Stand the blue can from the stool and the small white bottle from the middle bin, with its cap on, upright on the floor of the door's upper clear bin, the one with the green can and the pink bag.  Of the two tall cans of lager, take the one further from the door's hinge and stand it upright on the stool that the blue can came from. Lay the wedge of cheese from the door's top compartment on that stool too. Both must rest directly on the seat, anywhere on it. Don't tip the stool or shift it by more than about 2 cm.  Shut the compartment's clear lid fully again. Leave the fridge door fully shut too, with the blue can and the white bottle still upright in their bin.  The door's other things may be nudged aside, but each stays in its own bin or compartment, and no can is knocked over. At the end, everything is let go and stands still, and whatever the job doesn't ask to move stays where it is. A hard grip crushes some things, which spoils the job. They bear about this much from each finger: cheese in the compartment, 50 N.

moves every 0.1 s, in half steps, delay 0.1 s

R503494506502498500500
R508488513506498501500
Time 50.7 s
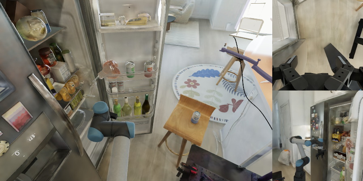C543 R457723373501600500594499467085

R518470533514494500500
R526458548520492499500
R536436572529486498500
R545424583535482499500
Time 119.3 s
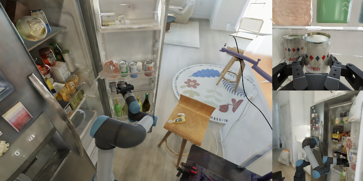C543 R472699477462502592593501538052

R518502474539520513490
R518504474541518512490
R518504474543518512490
R520500474547518513490
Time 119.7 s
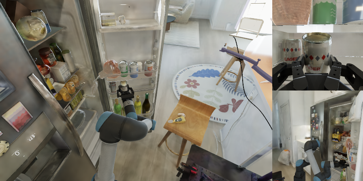C543 R476699473475476594596500526052

R522496475549520511490
R526486471553518509490
R531478468555518508490
R532462458548514507490
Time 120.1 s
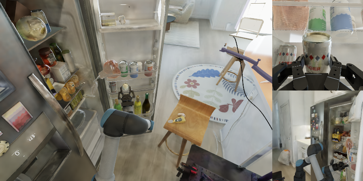C543 R480699469487450586599500516052

R531454452538512503490
R527444435516506500490
R525440423504502501490
R518434402482496498490
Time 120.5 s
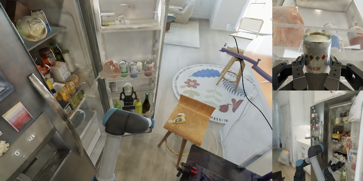C543 R486691459494431572600500508052

R513432393472494496490
R536462412464506499490
R563492440465520503490
R606542478460540511490
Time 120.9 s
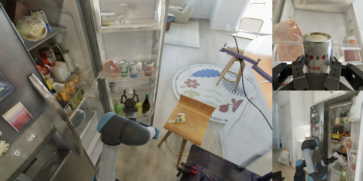C543 R491683443495445584600501507051

R628566492458552514490
R648592509453562518490
R652598511453564518490
R654602511455564518490
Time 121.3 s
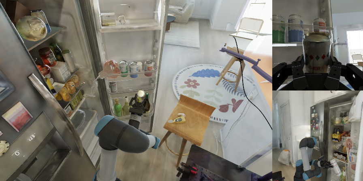C543 R515697442527472592596508474052

R654602509457564518490
R655604505461558517490
R655604501463554517490
R658604494472548514490
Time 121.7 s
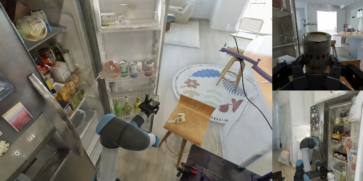C543 R543716444563501578578506437052

R659602488476546513490
R662600480484542510490
R661598476489538509490
R662596470493532507490
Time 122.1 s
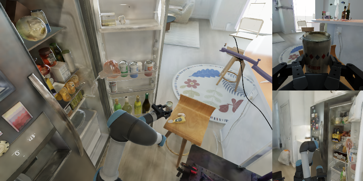C543 R572735442581516556557501418052

R660596468495530507490
R640582469497526506490
R619570474499522504490
R579546483500514502490
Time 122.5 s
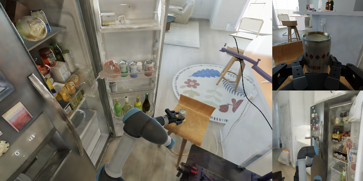C543 R599752437589521540541500409052

R556532488500510502490
R523512493
R511504495
hold
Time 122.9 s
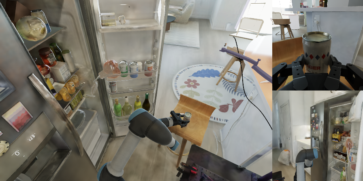C543 R608757435591523535536500407052

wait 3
R506508503
R512518504
R525546510
R533566511
R535570513
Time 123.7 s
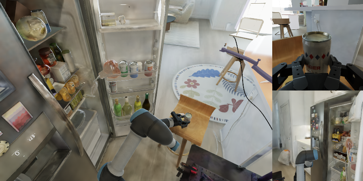C543 R611762435591522535536500407052

R527558510
R515542506
R506536503
R500528500
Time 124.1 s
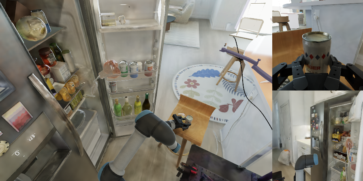C543 R615772437591522535535500406052

R500524502
R500514502
R500506502
hold
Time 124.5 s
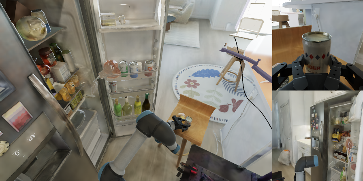C543 R615776437591522535535500406052

hold
R500500500500500502523
R500500500500500502523
R500498500500500500523
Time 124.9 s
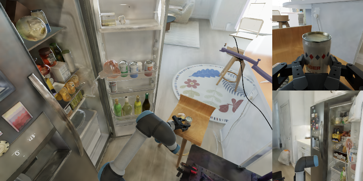C543 R615776437591523535535500406054

R500496500500500500517
R490492497500500500505
R479492493
R452476483
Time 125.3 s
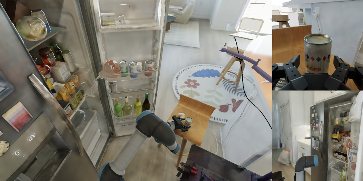C543 R614776437591523535535501406075

R435466477
R425452471500498500460
R431446474502498502460
R454424483507494509460
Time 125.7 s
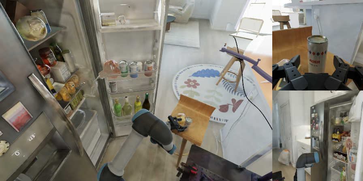C543 R604770432591523535536500407066

R477408495512494514460
R492398513515488520460
R494402527517486523466
R493418568516478527476
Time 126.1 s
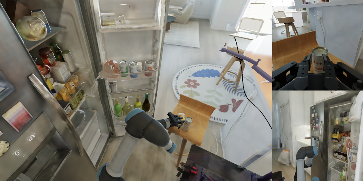C543 R599755433586529541540510409016

R490434598516474529492
R487456634514468530500
R486468645512466532500
R484478655512466532500
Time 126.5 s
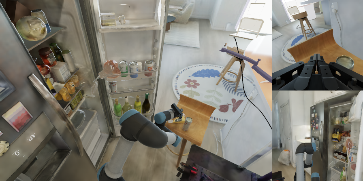C543 R598744451571539558551527419001

R484484655512466532499
R484486655512466532499
R484488657510464532499
R482488655510464532499
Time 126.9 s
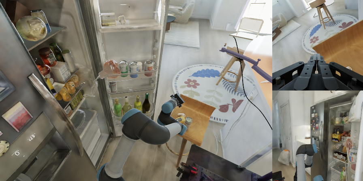C543 R595740479549546574560544433001

R482490657510464532499
R471500653509464536499
R461510652505460537499
R435534632498456544499
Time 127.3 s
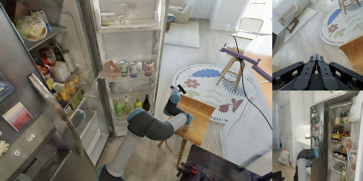C543 R592738507520548585563560451001

R419550616492452545499
R393576584485452550499
R384586565481452548499
R377598545477452547499
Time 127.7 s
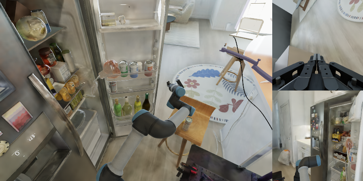C543 R577747526481553583555575465001

R379596540476452545499
R393586531478460539499
R405576527481466534499
R427554514489476523499
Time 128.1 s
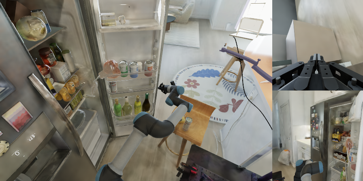C543 R559761532448553567544584467001

R439540504492482517499
R455524490495492507499
R464518485497496504499
R479510489
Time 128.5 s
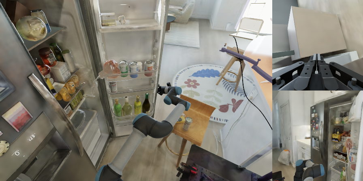C543 R547768533435550557538586467001

R488502496
R496496501
R496500499
R496500499
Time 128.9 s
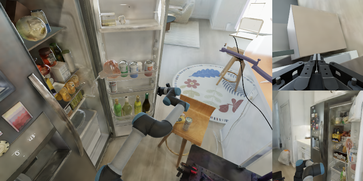C543 R546769532435550557538587467001

R496500499
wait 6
R500498498
R501498494
R504498486
R509498481
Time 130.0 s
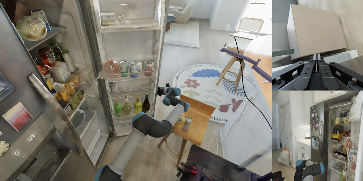C543 R545769531434550556538586467001

R513498478500498500499
R513498476
R515498468500496500499
R515500462
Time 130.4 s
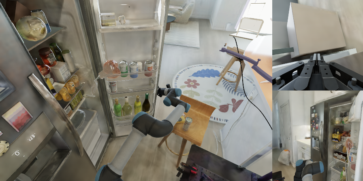C543 R546769527433550555538586468001

R517500452500496500499
R520500446
R520498432500494500499
R520498426500494500499
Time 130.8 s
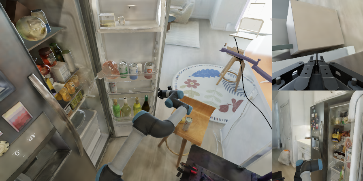C543 R548769519432550554539586469001

R518498412500492500499
R517500405500494500499
R515498391500492500499
R512500385500490500499
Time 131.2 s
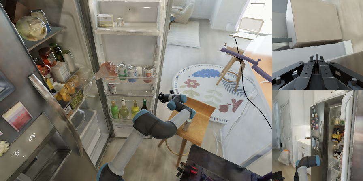C543 R551769503430550550541587471001

R506500372500488500499
R500500367500486500499
R491498361500484500499
R485498361500484500499
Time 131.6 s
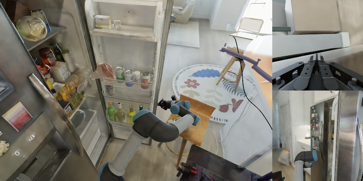C543 R551769480426550545543587474001

R477500361500482500499
R474500365500482500499
R468500370500482500499
R461500371498482500499
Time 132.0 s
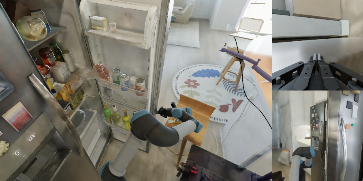C543 R546769456421550536545587480001

R453500374498482500499
R448500378498482500499
R440500381500482500499
R436500382500482500499
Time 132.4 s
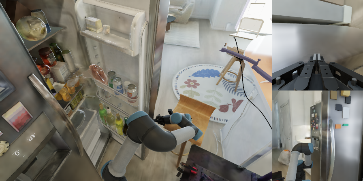C543 R537769434418550527548587484001

R427502385500482500499
R423500388500484500499
R416500395500484500499
R411500399500484500499
